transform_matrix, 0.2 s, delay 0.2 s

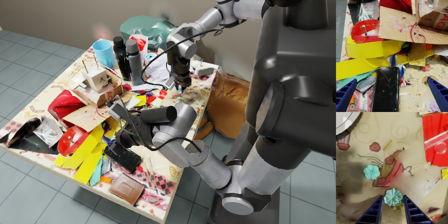R 350 -196 16, 0 0 -100, 94 -34 0, 31. L 439 219 179, 80 -12 -59, -15 -99 0, 103. Camera 144 491 746, 23 -57 -79, -93 -36 -1
right matrix: 0.340 0.941 0.003 0.350 0.941 -0.340 -0.003 -0.196 -0.001 0.003 -1.000 0.016; gripper: 0.031
left matrix: 0.582 -0.149 0.799 0.439 -0.088 -0.989 -0.120 0.219 0.808 -0.001 -0.589 0.179; gripper: 0.103

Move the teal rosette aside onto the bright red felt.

right gripper: 0.009
